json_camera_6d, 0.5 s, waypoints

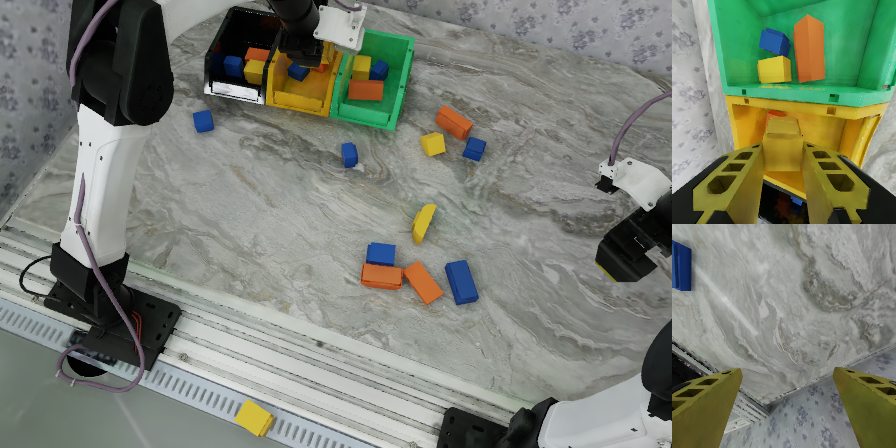R 401 30 625, 1 45 90, 82 -51 25, 92. L -35 -312 831, 21 11 97, -20 98 -7, 31. Camera 704, 0 -44 -90
{"right": {"position": [0.401, 0.030, 0.625], "rotation": [-0.572, -0.733, 0.369, 0.820, -0.514, 0.250], "gripper": 0.092}, "left": {"position": [-0.035, -0.312, 0.831], "rotation": [0.958, 0.176, -0.225, -0.196, 0.978, -0.071], "gripper": 0.031}}

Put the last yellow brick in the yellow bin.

{"right": {"position": [0.400, 0.030, 0.625], "rotation": [-0.572, -0.733, 0.368, 0.820, -0.514, 0.251], "gripper": 0.093}, "left": {"position": [-0.034, -0.289, 0.872], "rotation": [0.961, 0.177, -0.213, -0.204, 0.973, -0.112], "gripper": 0.019}}
